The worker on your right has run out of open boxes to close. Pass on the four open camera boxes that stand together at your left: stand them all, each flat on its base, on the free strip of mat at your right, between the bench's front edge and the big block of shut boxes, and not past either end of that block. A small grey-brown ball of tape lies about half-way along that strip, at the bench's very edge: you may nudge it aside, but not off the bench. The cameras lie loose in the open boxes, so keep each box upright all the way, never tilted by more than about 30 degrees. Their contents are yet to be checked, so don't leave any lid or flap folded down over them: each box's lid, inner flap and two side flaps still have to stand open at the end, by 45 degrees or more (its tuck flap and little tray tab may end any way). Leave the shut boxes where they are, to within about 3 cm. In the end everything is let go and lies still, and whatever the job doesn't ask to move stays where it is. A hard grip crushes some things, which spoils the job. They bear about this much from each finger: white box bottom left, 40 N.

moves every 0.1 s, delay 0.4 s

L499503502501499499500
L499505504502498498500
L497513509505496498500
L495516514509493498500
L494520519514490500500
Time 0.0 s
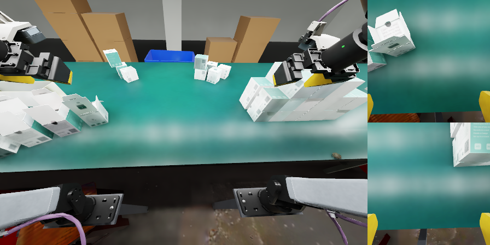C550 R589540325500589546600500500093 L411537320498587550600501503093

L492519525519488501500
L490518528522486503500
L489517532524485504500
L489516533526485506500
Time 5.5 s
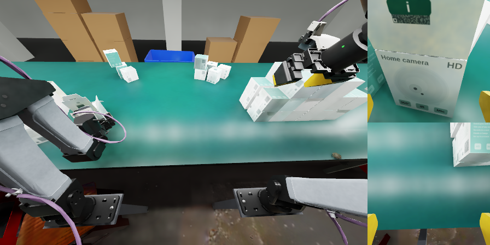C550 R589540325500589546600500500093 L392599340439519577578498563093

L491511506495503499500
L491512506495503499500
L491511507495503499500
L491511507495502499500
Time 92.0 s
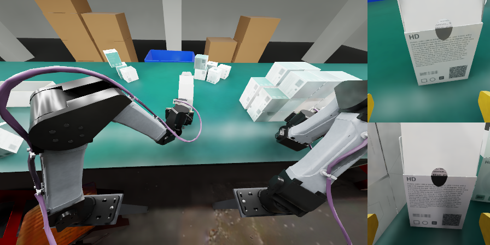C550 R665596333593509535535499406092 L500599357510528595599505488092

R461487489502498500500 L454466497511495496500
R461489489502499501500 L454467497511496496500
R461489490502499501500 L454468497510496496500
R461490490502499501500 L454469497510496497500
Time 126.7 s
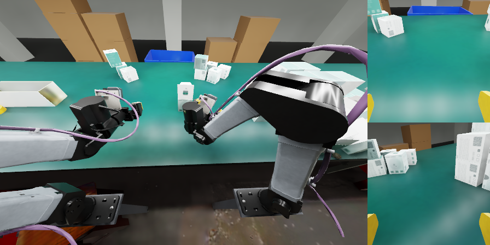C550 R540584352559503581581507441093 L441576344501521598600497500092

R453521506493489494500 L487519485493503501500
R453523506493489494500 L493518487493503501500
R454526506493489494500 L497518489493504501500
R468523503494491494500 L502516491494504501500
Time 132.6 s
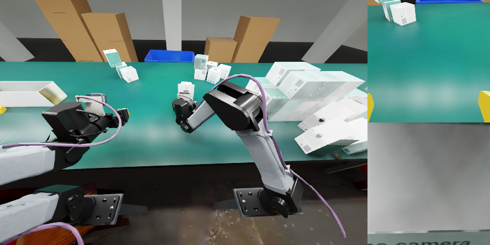C550 R509603383513515598599495488093 L426580337498528596600499503092

R500483497505499505490
R498483498505499505490
R499482500505500504490
R499482500504500504490
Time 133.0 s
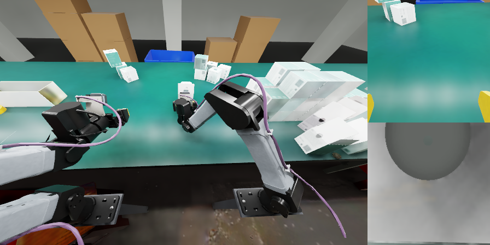C550 R509604383509515598600495492090 L426580337498528596600499503092

R499483500504501504490
R498483501504501504491
R498483502504501504495
R499484503504501504495
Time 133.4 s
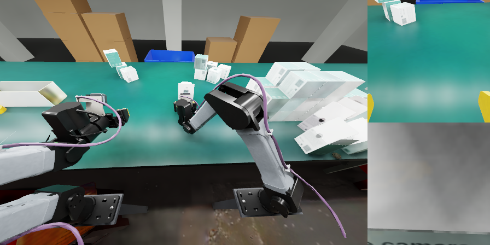C550 R509604383507514599600495493083 L426580337498528596600499503092

R500485503504501504495
R499489502503501503505
R499494502502501502500
R500497501
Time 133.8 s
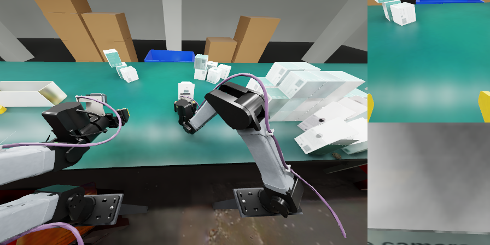C550 R509603382507514599600496494082 L426580337498528596600499503092

R501498502
R500498501
R500498501
R500498501
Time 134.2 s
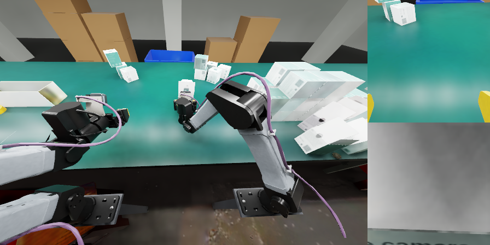C550 R509601383507512599600498494082 L426580337498528596600499503092

R501499502
R500499501
hold
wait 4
R500498500
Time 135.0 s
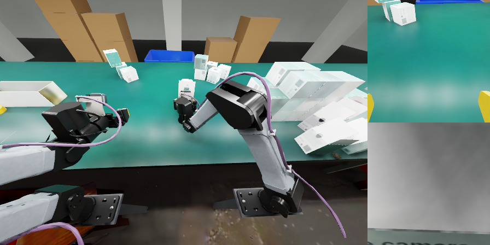C550 R509600383507511599600499493082 L426580337498528596600499503092

R501494500
R504484498
R506474496
R513467489499501499500
R521470482497503498500
R529484474495505495500
R534498471493507494500
R536509468491508493500
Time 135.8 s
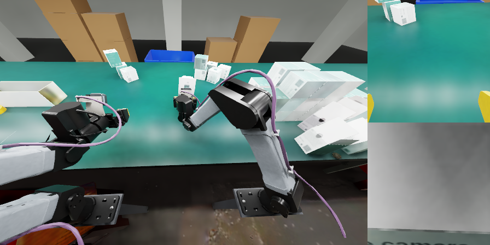C550 R509593383507508599600502493082 L426580337498528596600499503092

R537511467491508493500
R538510466492509494500
R538509465493509494500
R538510464493510494500
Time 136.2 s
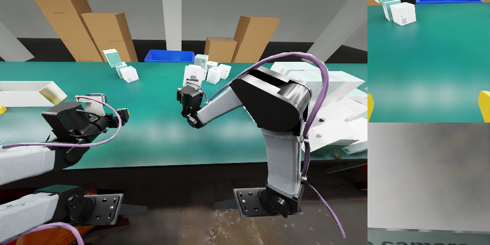C550 R516579377512505599599506488082 L426580337498528596600499503092

R537512464493509494500
R537514463493509494500
R537515463493509494500
R538516463493510494500
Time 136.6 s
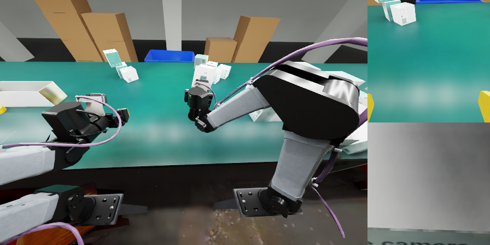C550 R527576368521506598597505478082 L426580337498528596600499503092

R538517463493510494500
R538518463492510493500
R539520463492510493500
R539522464491510492500
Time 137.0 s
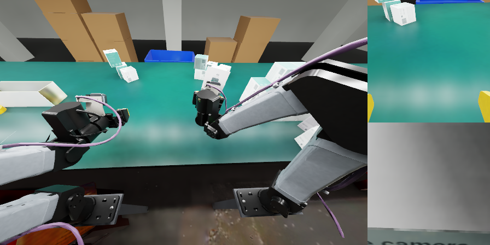C550 R538573358530506595595506469082 L426580337498528596600499503092

R540524464490510491500
R540526464489510491500
R541526464489510491500
R542527464489511490500
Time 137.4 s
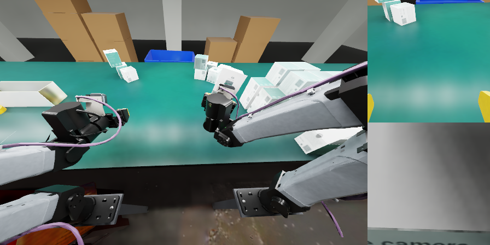C550 R548570348540505592591510460082 L426580337498528596600499503092

R543529464488512489500
R544530465487512489500
R545529465487513489500
R548529466486514489500
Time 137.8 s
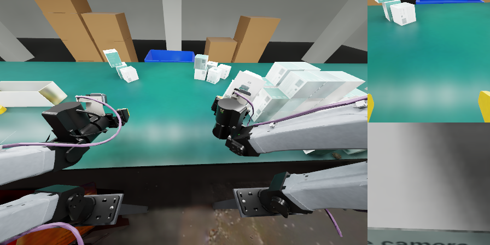C550 R559569339548505588587513452082 L426580337498528596600499503092

R550530466486516488500
R551532468484517488500
R552533469483518487500
R553533473483518488500
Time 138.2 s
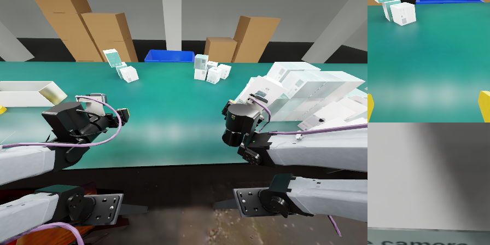C550 R570569330557505582581515443082 L426580337498528596600499503092

R553533476482519488500
R553532483482518489500
R550530489483517491500
R546531498483514492500
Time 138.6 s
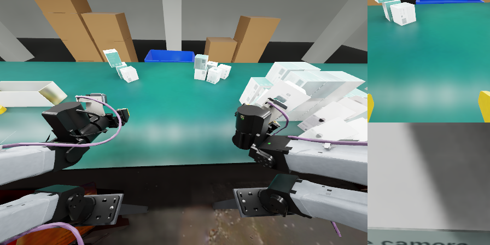C550 R583570324569506572570517431082 L426580337498528596600499503092

R541531506484510494500
R538529511486508496500
R537527514488506498500
R535525518490506499500
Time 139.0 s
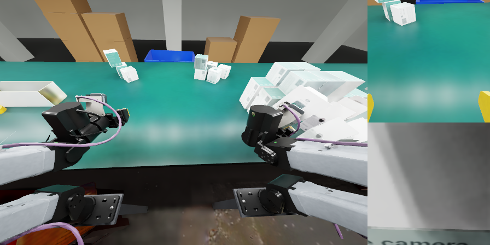C550 R601573320585506553552513415082 L426580337498528596600499503092

R534522523491505500500
R531523524492504500500
R530525521491503500500
R526530517490502500500
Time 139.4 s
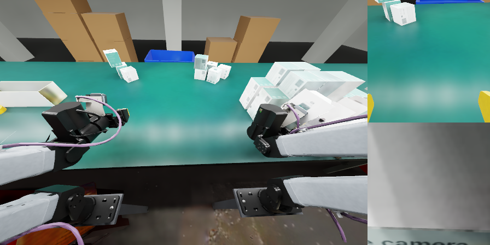C550 R615579322592507537537506407082 L426580337498528596600499503092

R524532514490501501500
R519533511490500501500
R517534508490500501500
R512536506490499502500
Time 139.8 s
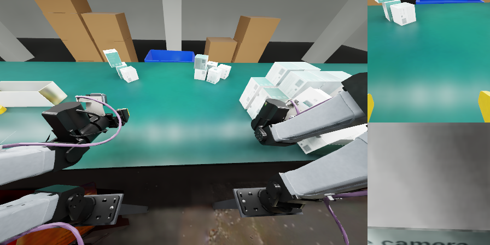C550 R626581328596507527527507404082 L426580337498528596600499503092

R509536504490498502500
R505531502490497502500
R503530500490496502500
R503530500490496502500
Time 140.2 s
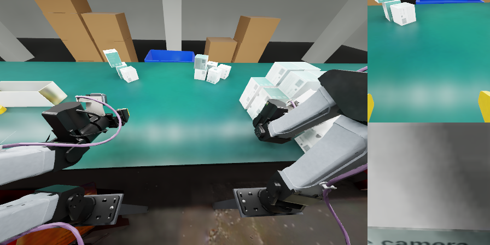C550 R633586331597507522522507403082 L426580337498528596600499503092

R502530500489496502500
R501532499488497502500
R501531499489497502500
R501530499489497502500
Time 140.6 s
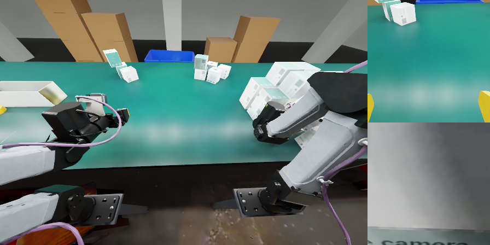C550 R635589332597507521521508402082 L426580337498528596600499503092

R501530498489496502500
R500529497489496502500
R500527498489496502500
R499526498488496502500
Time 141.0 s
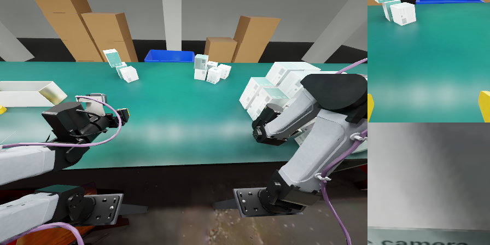C550 R636592332598506521521508403082 L426580337498528596600499503092

R499524497488497502500
R499525497488497502500
R499525497487497503500
R499526498487496503500
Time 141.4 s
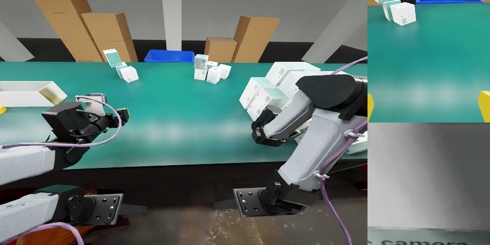C550 R637594332598506521521509403082 L426580337498528596600499503092

R499522497488497503500
R499519497489498502500
R498513496492499502500
R499509496494499501500
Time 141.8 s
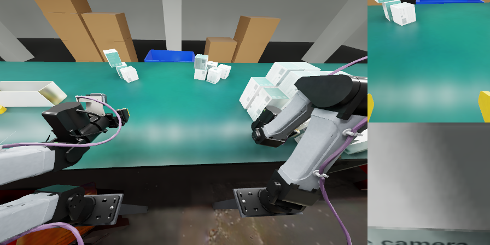C550 R637595332598506521521508403082 L426580337498528596600499503092

R499505496496500501500
R499503496
R500501497
R500499498
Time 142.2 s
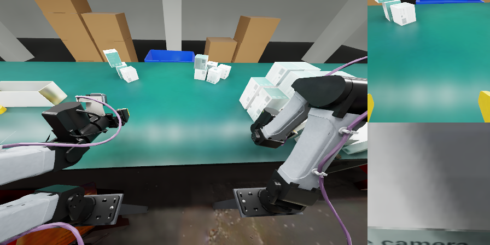C550 R637599332597509524524501403082 L426580337498528596600499503092

R500498499
R500498499
R500498499
R500498499
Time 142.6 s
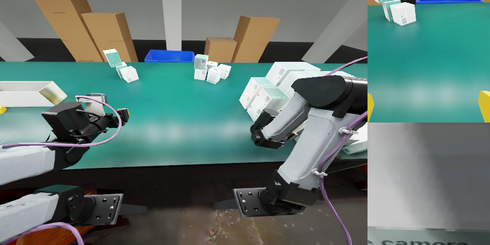C550 R636600331596511524524498403082 L426580337498528596600499503092

R500497500
R500497500
R500497500
R500498500
R501498500502501499514
R500498500502501499512
R500498500502501499508
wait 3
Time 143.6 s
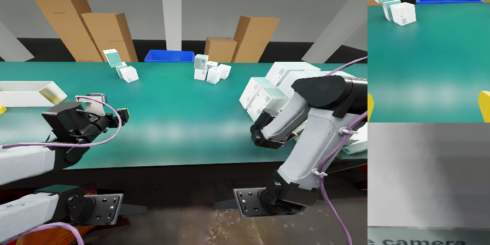C550 R636600331597511524524498403089 L426580337498528596600499503092

R497502499
R495503498
R491503496
R486503494
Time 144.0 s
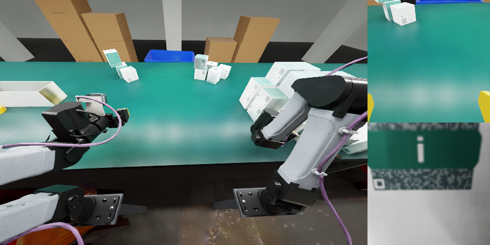C550 R637599331597510523523500403093 L426580337498528596600499503092

R482502492
R481501491
R481498491
R481496491
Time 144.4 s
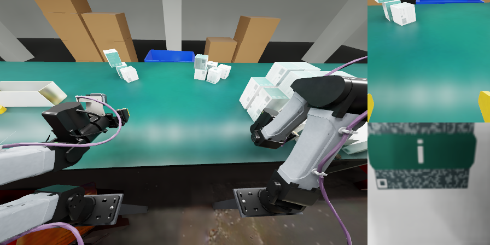C550 R636599331597509522523500403093 L426580337498528596600499503092

R479493489
R477493488
R475489487497500501500
R474487486495500502500
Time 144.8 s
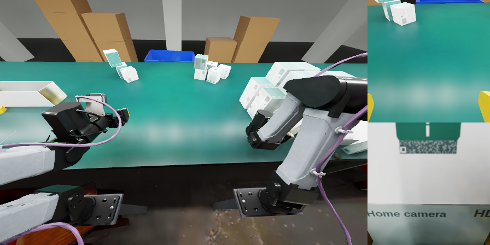C550 R630599330597509524524500403093 L426580337498528596600499503092

R475485486494498502500
R476486485492497503500
R482488484489496503500
R486489483487495503500
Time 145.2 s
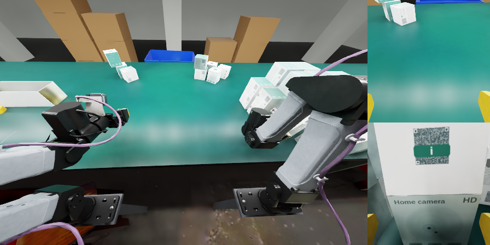C550 R622594329596508526526505403093 L426580337498528596600499503092

R491486484487495504500
R491484487487495505500
R493482492487494506500
R495483495487494507500
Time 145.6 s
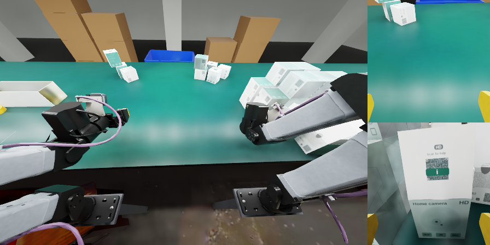C550 R614586328594511531530509405093 L426580337498528596600499503092

R497491495486494506500
R499498496487495505500
R499504496488496504500
R499505497491497503500
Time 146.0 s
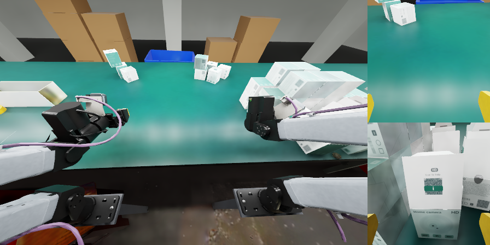C550 R612576325593515534533508406093 L426580337498528596600499503092

R499503497494497503500
R499501497496498502500
R500500498497498502500
R500501498497499502500
